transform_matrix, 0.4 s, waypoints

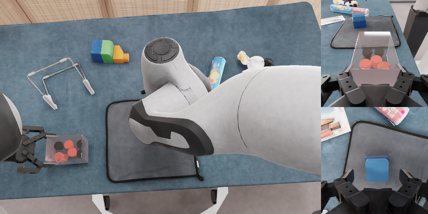R 434 -18 120, 0 0 -100, -96 -27 0, 85. L 337 322 79, 3 -86 -51, -100 -3 -1, 74. Camera 140 1 872, 38 -2 -93, -5 -100 0
right matrix: 0.265 -0.964 -0.001 0.434 -0.964 -0.265 -0.004 -0.018 0.004 0.002 -1.000 0.120; gripper: 0.085
left matrix: 0.009 -1.000 0.027 0.337 -0.513 -0.027 -0.858 0.322 0.858 -0.006 -0.513 0.079; gripper: 0.074

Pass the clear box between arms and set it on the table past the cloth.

right matrix: 0.270 -0.963 -0.004 0.434 -0.963 -0.270 -0.001 -0.013 0.000 0.004 -1.000 0.122
left matrix: 0.003 -1.000 -0.001 0.338 -0.499 0.000 -0.867 0.324 0.867 0.003 -0.499 0.053; gripper: 0.034
